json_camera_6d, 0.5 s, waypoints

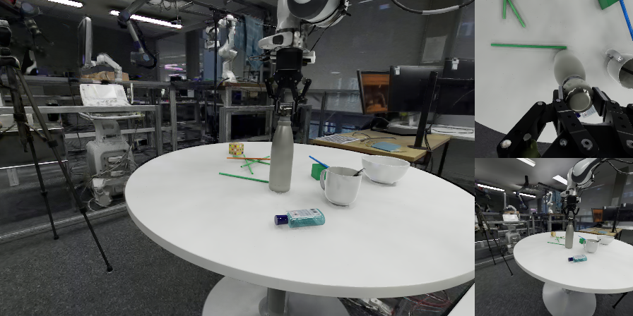R 144 -143 734, -3 96 26, 92 13 -38, 44. Camera 307, 3 -96 -26
{"arm": {"position": [0.144, -0.143, 0.734], "rotation": [0.398, -0.233, 0.887, 0.917, 0.129, -0.377], "gripper": 0.044}}

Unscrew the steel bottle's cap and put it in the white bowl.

{"arm": {"position": [0.161, -0.172, 0.732], "rotation": [0.458, -0.224, 0.860, 0.889, 0.145, -0.435], "gripper": 0.004}}
